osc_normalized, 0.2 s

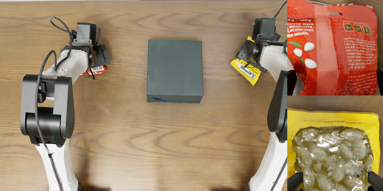R 494 -344 25, 37 -25 -89, -57 -82 0, 63. L 492 243 21, 41 14 -90, 32 -95 0, 90. Camera 37 30 917, 33 2 -94, 0 -100 -2

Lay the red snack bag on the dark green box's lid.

[0.002, -0.005, 0.006, -0.003, 0.001, -0.008, -0.41, -0.003, 0.001, -0.001, 0.000, 0.000, 0.000, -1.00]
